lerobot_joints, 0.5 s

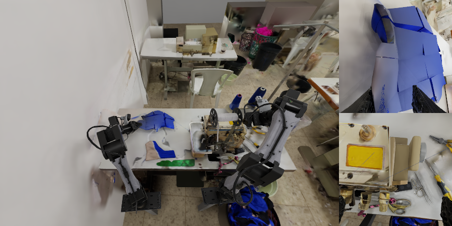R joints -41 90 110 -89 -17 -37, 271 -386 306, 45 1 -89, -2 -100 -2, 94. L joints 22 126 77 -14 59 -3, 474 255 49, 53 -71 -46, -12 -60 79, 35. Camera -115 58 895, 63 -3 -78, -7 -100 -2
{"right_j1.pos": -41.3, "right_j2.pos": 90.0, "right_j3.pos": 109.9, "right_j4.pos": -89.4, "right_j5.pos": -17.1, "right_j6.pos": -36.8, "right_grip.pos": 100, "left_j1.pos": 22.0, "left_j2.pos": 126.1, "left_j3.pos": 76.9, "left_j4.pos": -13.7, "left_j5.pos": 59.0, "left_j6.pos": -3.5, "left_grip.pos": 37}

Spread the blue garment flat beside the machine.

{"right_j1.pos": -41.3, "right_j2.pos": 90.0, "right_j3.pos": 109.9, "right_j4.pos": -89.4, "right_j5.pos": -17.1, "right_j6.pos": -36.8, "right_grip.pos": 100, "left_j1.pos": 25.5, "left_j2.pos": 121.5, "left_j3.pos": 80.6, "left_j4.pos": -29.3, "left_j5.pos": 58.3, "left_j6.pos": 4.3, "left_grip.pos": 38}
